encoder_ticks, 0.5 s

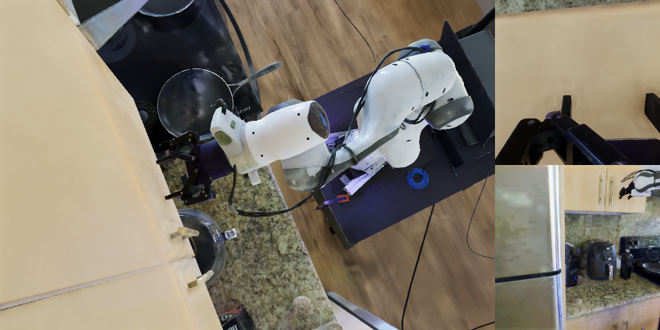R joints 6 -18 -9 -101 -15 147 12, 636 -73 631, 87 -17 -46, 19 98 0, 72. Camera 540 116 1469, -8 -17 -98, -90 44 0
2116,1847,1942,898,1874,3716,2187,72

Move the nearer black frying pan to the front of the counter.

2107,1696,1947,744,1849,3720,2194,72
